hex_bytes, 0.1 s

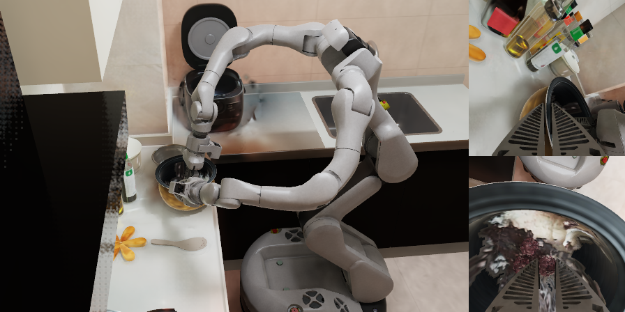R -179 1217 1552, -22 97 -11, 37 -2 -93, 29. L -211 1146 1458, -49 49 72, 19 -74 64, 10. Camera 1281, 0 56 83, 100 0 0

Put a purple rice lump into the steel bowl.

7B873A701800800800C4A800800800800800800F5C
